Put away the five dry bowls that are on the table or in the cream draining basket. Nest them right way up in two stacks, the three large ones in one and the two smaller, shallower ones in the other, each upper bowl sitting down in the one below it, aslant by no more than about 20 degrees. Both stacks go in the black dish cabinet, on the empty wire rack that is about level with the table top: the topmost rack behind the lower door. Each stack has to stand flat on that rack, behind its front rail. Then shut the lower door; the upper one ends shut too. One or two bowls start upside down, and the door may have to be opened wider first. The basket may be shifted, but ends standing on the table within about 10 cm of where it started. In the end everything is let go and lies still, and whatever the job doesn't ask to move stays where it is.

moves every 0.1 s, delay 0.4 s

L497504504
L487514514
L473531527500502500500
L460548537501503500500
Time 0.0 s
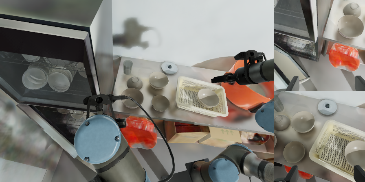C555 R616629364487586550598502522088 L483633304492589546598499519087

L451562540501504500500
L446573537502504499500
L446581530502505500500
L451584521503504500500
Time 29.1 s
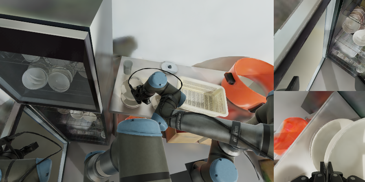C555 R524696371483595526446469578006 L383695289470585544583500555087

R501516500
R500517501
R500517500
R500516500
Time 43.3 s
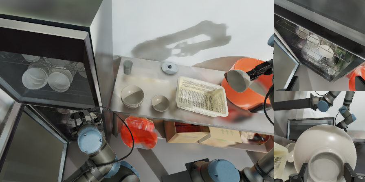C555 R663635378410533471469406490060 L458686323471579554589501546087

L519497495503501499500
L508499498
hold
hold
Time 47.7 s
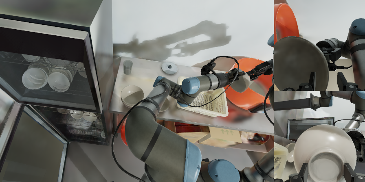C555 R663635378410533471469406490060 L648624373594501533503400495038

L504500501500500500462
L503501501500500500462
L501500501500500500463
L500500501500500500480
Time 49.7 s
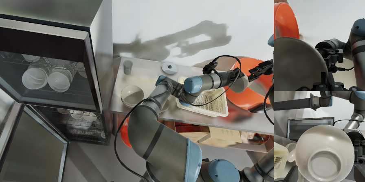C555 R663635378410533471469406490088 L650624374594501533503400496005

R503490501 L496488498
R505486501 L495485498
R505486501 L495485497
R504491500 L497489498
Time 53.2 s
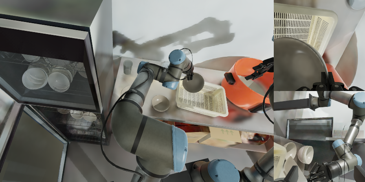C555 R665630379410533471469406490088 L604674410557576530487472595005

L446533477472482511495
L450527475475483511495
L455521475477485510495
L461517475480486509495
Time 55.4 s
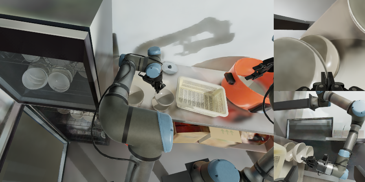C555 R665630379410533471469406490088 L557705391524594476434534567005

L500515500
L499513499
L499513499
L500514499
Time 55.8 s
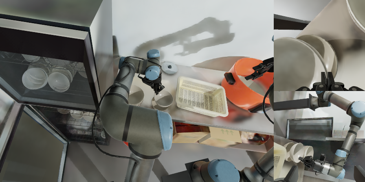C555 R665630379410533471469406490088 L557709391524594476434534567005

L500512499
L500513499
L499515499
L500513499
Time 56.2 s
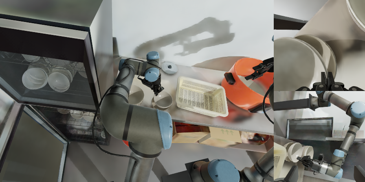C555 R665630379410533471469406490088 L557714391524594476434534567005

L500508499
L500505499
L499506499500500500528
L499505499500500500528
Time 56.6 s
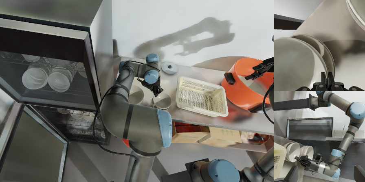C555 R665630379410533471469406490088 L557718391524594476434534567005

L500504499500500500528
L500502499499500500515
hold
hold
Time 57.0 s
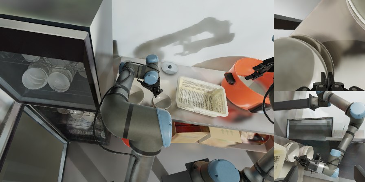C555 R665630379410533471469406490088 L557719391524594476434534567018

L499505500
L499509500499500499500
L499511500
L500511500498500498500
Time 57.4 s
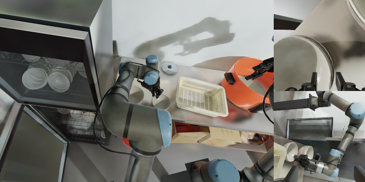C555 R665630379410533471469406490088 L557719391524594475434535567033

L500509500
L500507499
L499504500499500500467
L499504499499500500467
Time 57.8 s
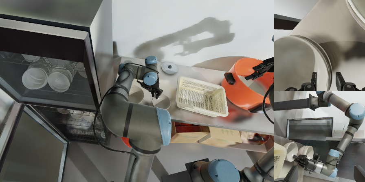C555 R665630379410533471469406490088 L557722391525593475435536567033

L499503499499500500468
L500501500500500500485
L500501500500500500490
L500501499500500500490
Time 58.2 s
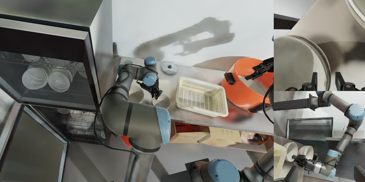C555 R665630379410533471469406490088 L557724391526593473435537566015

L500500499499500500490
hold
L500494500
L500488501
L500482501
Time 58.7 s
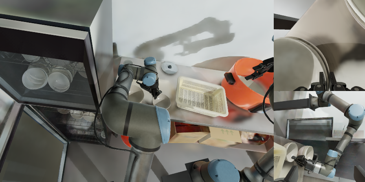C555 R665630379410533471469406490088 L557724391526593473435537566010

L500481501
L500481501
L500481501
L500486501
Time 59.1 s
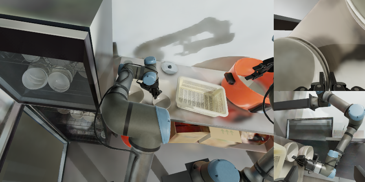C555 R665630379410533471469406490088 L557722391526593472435538566010

L500492501
L500497501
L500497501
hold
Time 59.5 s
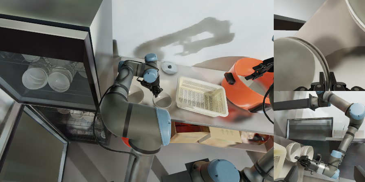C555 R665630379410533471469406490088 L557716391526593472435538566010

hold
hold
hold
hold
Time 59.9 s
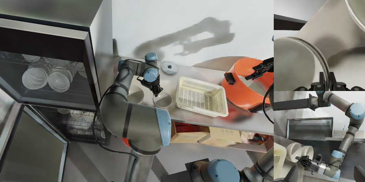C555 R665630379410533471469406490088 L557715391526593473435538566010

L498497496
L492487485501498502490
L483475467502496505490
L475466450504494509490
L468462435504492510490
L464464424505491511490
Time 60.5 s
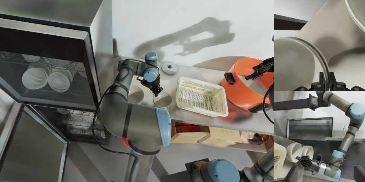C555 R665630379410533471469406490088 L556714390526593473435537566010

L461469417505490511490
L461478416506490511490
L463487420505490510490
L468495429505492509490
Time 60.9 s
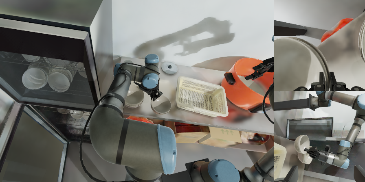C555 R665630379410533471469406490088 L546700368517596480425526561010

L475500445504494507490
L484502465503496504490
L493502484501498502490
L498502496
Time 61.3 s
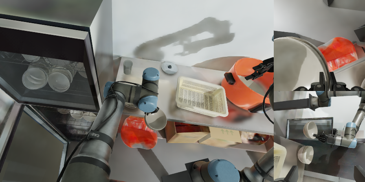C555 R665630379410533471469406490088 L532694338506599488416511552010

L500502499
hold
hold
L495501500500498500490
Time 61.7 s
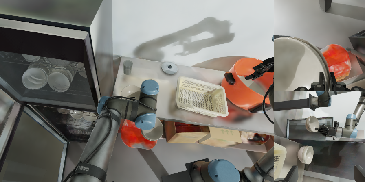C555 R665630379410533471469406490088 L529694329502600491414507550010

L482501502501492500490
L463502504503484500490
L445503503505477499490
L432504500506471499490
L423506495507466499490
L419508490507462500490
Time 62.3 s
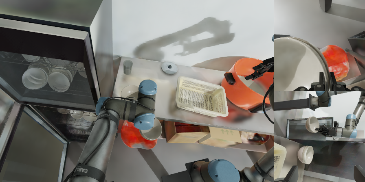C555 R665630379410533471469406490088 L523694330503600492409506542010

L418511483508460500490
L422513477508459501490
L429515473508460501490
L438516471507463502490
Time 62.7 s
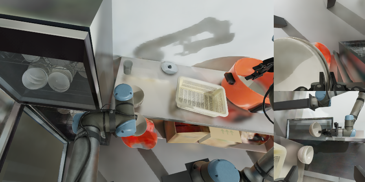C555 R665630379410533471469406490088 L496696328505600502400505503010

L447516472506467501490
L458514475505473502490
L469511480504479501490
L482507487503487501490
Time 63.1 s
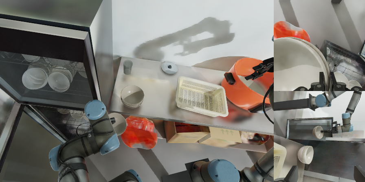C555 R665630379410533471469406490088 L469702319499599514411506454010

L492504494501494500490
L499502498
hold
hold
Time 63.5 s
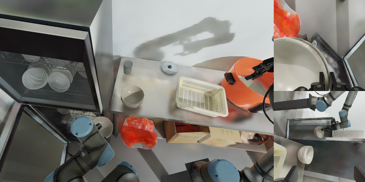C555 R665630379410533471469406490088 L457706311493598518428507431010

hold
hold
L497503502501497499490
L489509506504491494490
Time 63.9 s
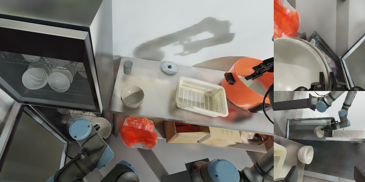C555 R665630379410533471469406490088 L456706311493598518429507430010

L477518512508481489490
L466524514512473484490
L458525514515469482490
L453521511517468482490
L454517507517469484490
L461511503514474488490
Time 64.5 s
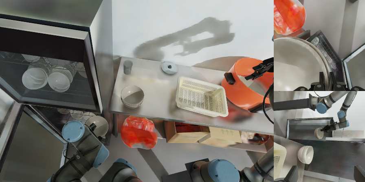C555 R665630379410533471469406490088 L449712314499597526446521419010

L474506501509483492490
L488502500504493497490
L497501500
hold
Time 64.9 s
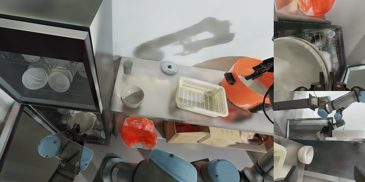C555 R665630379410533471469406490088 L433718317504588546487547413010

hold
hold
hold
L500500506501500500490
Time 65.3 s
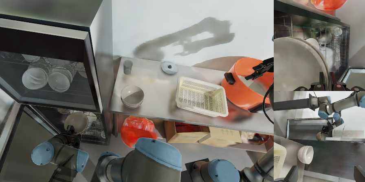C555 R665630379410533471469406490088 L430719317504587550493550414010

L501501512502500500490
L502502516503500499490
L501502516503500499490
L501502515503500499490
L500501516503500500490
L501501516
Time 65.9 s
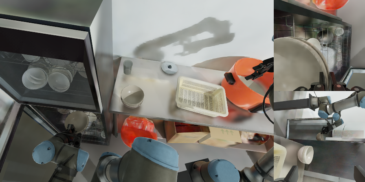C555 R665630379410533471469406490088 L430719320504586551493552415010

L501502516503500500490
L501502516503500500490
L501502516503500500490
L502502516503500500490
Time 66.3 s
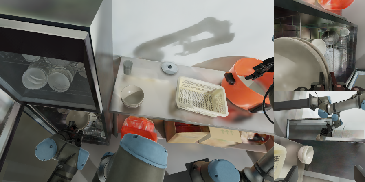C555 R665630379410533471469406490088 L431720326504584554494555416010

L501501516504500500490
L500502516504500499490
L501502516504500499490
L501502516505500500490
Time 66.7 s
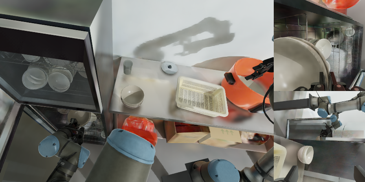C555 R665630379410533471469406490088 L431721331504582557494558418010

L501502516505500500490
L502503515505500499490
L501503516505500499490
L501503516505500500490
